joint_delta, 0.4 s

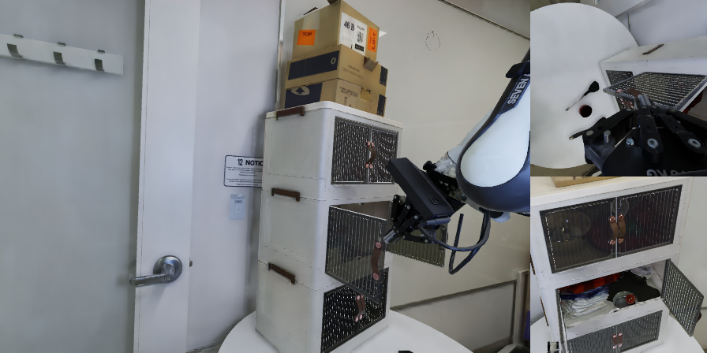R joints 12 -6 7 -171 37 208 87, 450 19 483, 64 -9 -76, 72 -26 64, 0. Camera 152 570 628, 82 -57 -4, -57 -82 5

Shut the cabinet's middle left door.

R486565494599490478472500
